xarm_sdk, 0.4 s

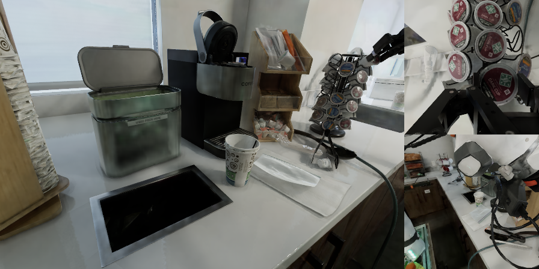R 525 -435 329, 67 -28 -69, 40 92 1, 49. Camera 265 497 340, 74 -53 -41, -57 -82 5
arm.set_servo_cartesian([524.8, -435.3, 329.3, 179.3, 46.5, 156.2])
arm.set_gripper_position(468)

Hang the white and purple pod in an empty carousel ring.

arm.set_servo_cartesian([527.5, -463.5, 324.7, 179.8, 45.7, 172.2])
arm.set_gripper_position(76)
